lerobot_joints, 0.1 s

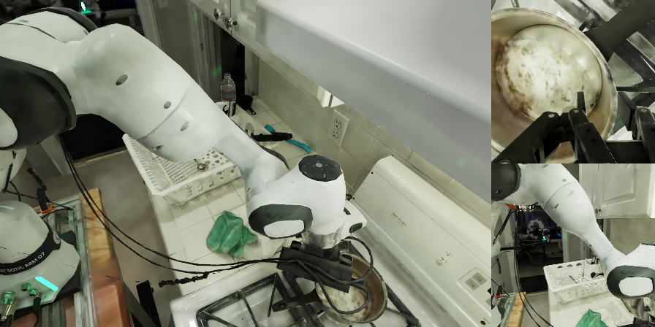R joints -29 35 0 -107 -8 152 -59, 588 -345 58, 11 -15 -98, -60 78 -18, 34. Camera 291 -523 712, 34 64 -69, 88 -47 0
{"j1.pos": -29.4, "j2.pos": 34.5, "j3.pos": -0.4, "j4.pos": -106.8, "j5.pos": -8.2, "j6.pos": 152.0, "j7.pos": -59.0, "grip.pos": 40}

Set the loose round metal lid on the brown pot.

{"j1.pos": -29.3, "j2.pos": 34.2, "j3.pos": -0.5, "j4.pos": -107.3, "j5.pos": -8.2, "j6.pos": 151.8, "j7.pos": -58.7, "grip.pos": 40}
